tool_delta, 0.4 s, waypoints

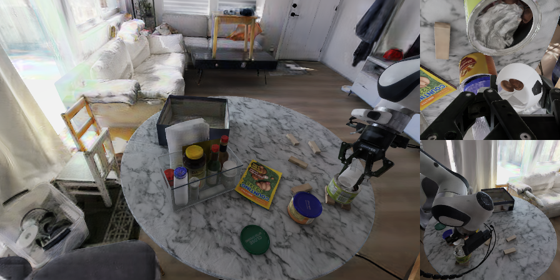R 462 459 417, -36 85 -39, 53 -16 -83, 46. Camera 604, 4 63 78, 100 -6 0

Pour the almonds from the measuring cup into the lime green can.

R513496500494457495460
